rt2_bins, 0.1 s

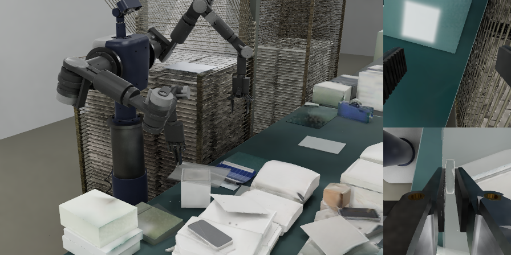R 298 -71 156, 8 14 -99, 100 -2 8, 8. L 461 408 260, 1 -2 -100, -100 2 -1, 75. Camera 943 -1677 951, -32 88 -34, 94 34 0

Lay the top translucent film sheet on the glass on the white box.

0 127 128 127 128 128 128 255 128 128 128 128 128 128 0
